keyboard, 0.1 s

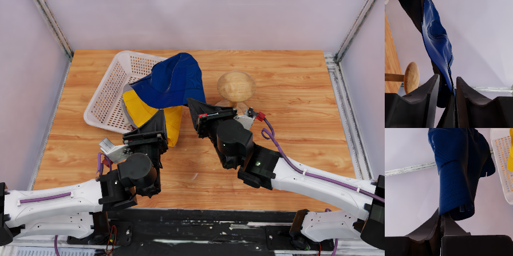R -12 625 434, -31 8 95, -13 98 -13, 2. L -102 640 399, -12 0 99, -7 -100 -1, 23. Camera 962, -2 87 50, 100 2 0

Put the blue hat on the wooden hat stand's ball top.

R> x2 L> d3 f4 w4 i1 e1 l4
